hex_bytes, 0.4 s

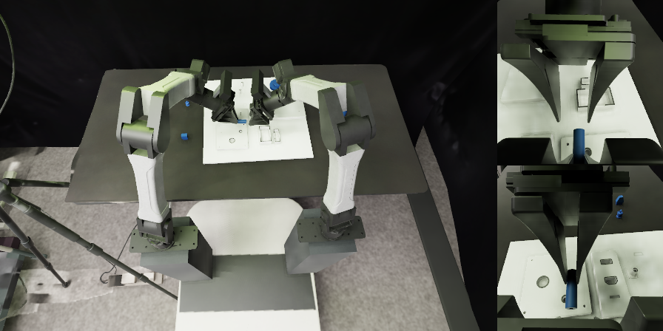R 7 768 581, -82 57 4, 5 0 100, 38. L -55 765 576, 82 57 -2, -3 0 -100, 11. Camera 830, -1 89 46, 100 1 0

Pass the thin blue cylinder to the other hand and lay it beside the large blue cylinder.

7659A074A52D7F3A3A5B06E07C463BA1281667CFFD
